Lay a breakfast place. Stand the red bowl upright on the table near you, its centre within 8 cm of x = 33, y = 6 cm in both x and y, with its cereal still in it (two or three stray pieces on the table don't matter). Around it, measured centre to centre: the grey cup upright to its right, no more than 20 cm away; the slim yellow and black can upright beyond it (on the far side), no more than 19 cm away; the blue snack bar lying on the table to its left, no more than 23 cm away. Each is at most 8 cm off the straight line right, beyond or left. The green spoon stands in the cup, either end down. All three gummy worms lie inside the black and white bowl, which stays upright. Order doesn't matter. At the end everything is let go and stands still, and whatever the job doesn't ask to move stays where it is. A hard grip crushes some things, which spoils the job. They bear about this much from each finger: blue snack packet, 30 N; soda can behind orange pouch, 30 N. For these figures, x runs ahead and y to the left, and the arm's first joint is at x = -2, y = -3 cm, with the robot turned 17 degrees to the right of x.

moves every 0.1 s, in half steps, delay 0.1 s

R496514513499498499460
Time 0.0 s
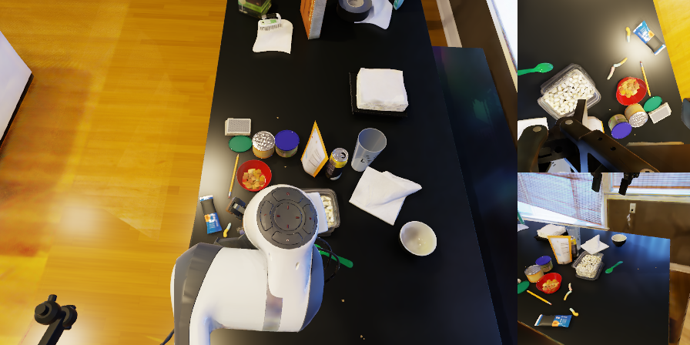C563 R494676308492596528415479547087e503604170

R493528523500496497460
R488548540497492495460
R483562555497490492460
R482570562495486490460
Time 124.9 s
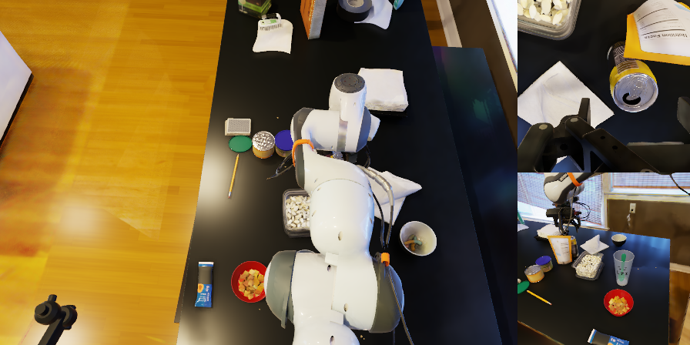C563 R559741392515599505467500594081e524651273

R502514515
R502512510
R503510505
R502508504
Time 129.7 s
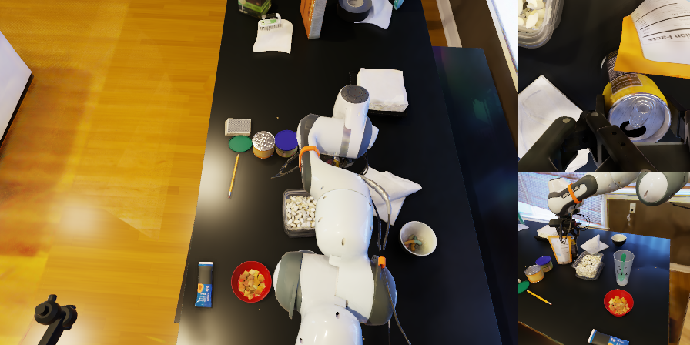C563 R560757395509600504468499595056e529669277

R498500493
R498500493
R500500494e500500500
R498500496e500502500
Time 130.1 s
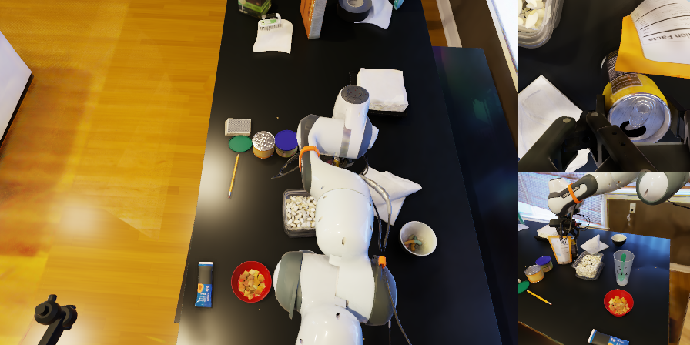C563 R560757395509600504468499595055e529669277

R498500496
R498492496
R498484496
R498460496
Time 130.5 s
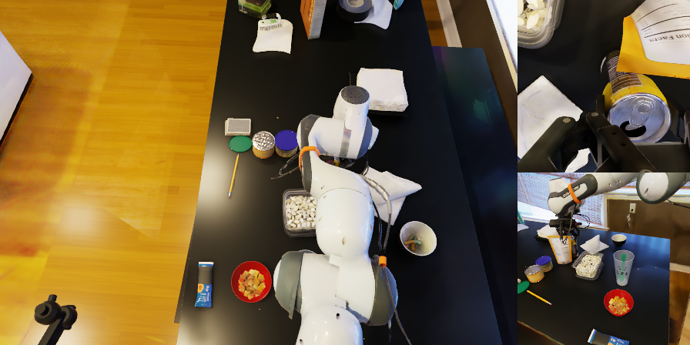C563 R560757395508600504468499595055e529668277

R499434499
R499412499
R498398496
R500420494
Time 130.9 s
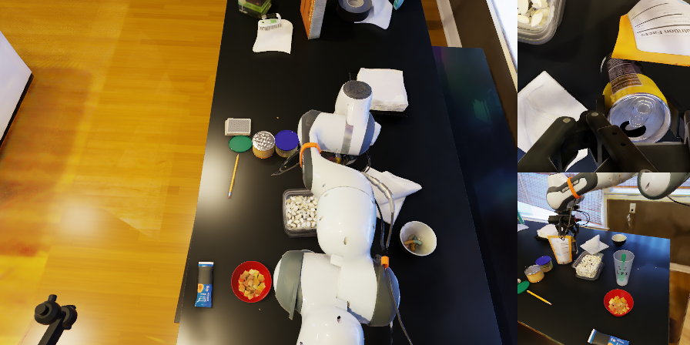C563 R560748396508600505468498595055e529664276

R498448493
R498476493
R500492494
R498496496
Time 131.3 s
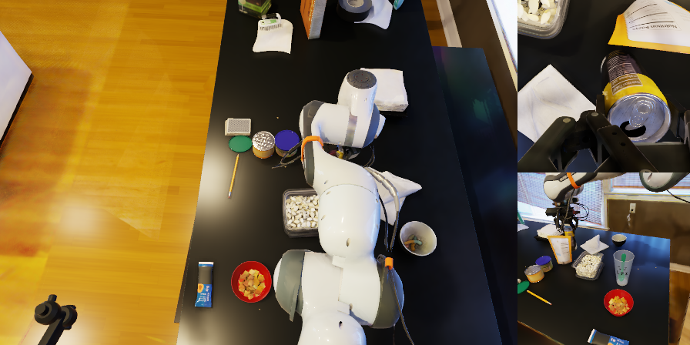C563 R560743395508600504468499595055e529661275

R500492497
R500490500
R501490501
R503490503
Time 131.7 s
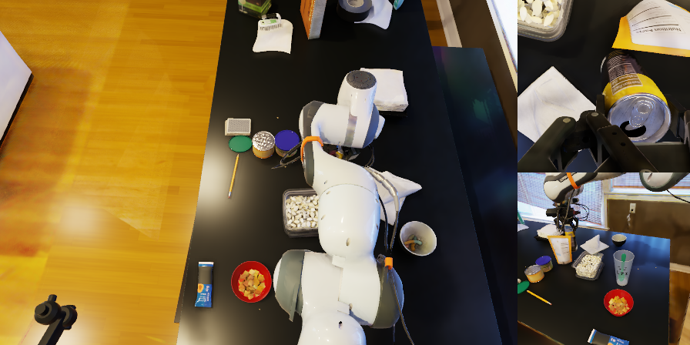C563 R560743394508600503468499595055e529661275

R503494503
R503498503
R503500503e500514503
R503502503e500514503
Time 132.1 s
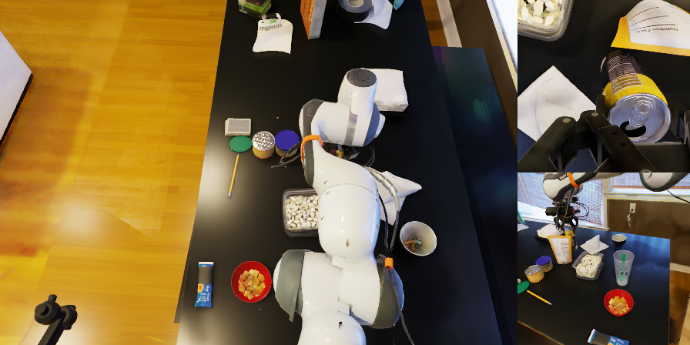C563 R560742394508600503468500595055e529660275

R503502503
R503504503
R503504503
R503504503
R515496489
R524486476
